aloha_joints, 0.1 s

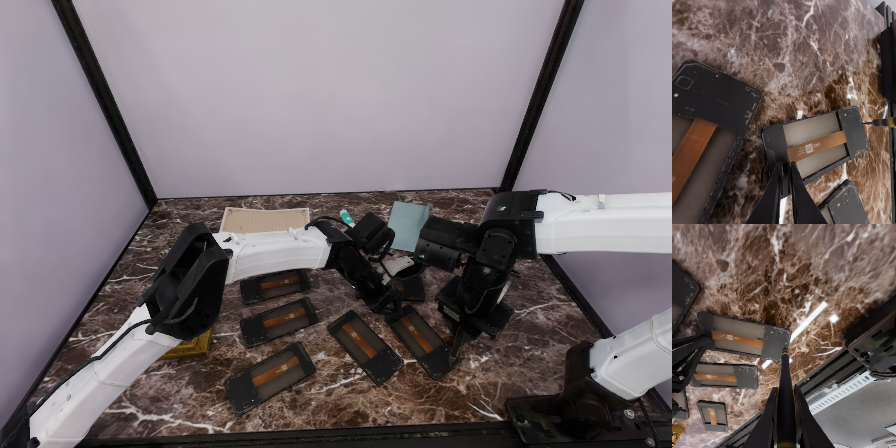R joints 58 74 53 -69 1 107, 118 -239 111, 0 0 -100, -80 -60 0, 15. L joints -60 152 129 -39 27 6, 241 -165 22, -19 -59 -78, -92 -18 36, 4. Camera -183 1 622, 77 -7 -63, -10 -99 -1
[-1.043, 2.648, 2.255, -0.687, 0.478, 0.103, 0.04, 1.014, 1.298, 0.923, -1.197, 0.014, 1.863, 0.16]

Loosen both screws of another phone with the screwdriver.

[-1.045, 2.673, 2.261, -0.711, 0.470, 0.105, 0.03, 1.011, 1.319, 0.919, -1.194, 0.016, 1.858, 0.00]
